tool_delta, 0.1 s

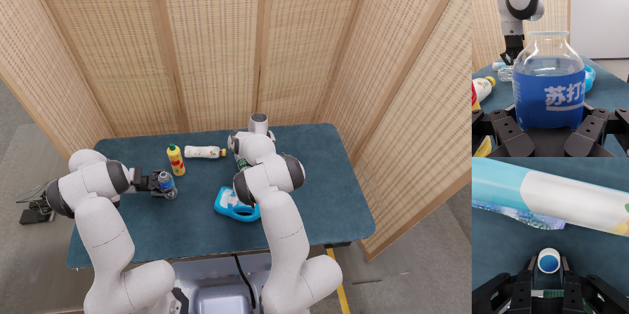R 107 1224 837, 0 100 -1, 28 -1 -96, 27. L -293 1144 649, 99 14 9, 9 1 -100, 52. Camera 1252, 0 82 57, 100 -1 0

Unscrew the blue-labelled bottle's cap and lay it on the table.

R500498500501500500473 L498502499499499499461
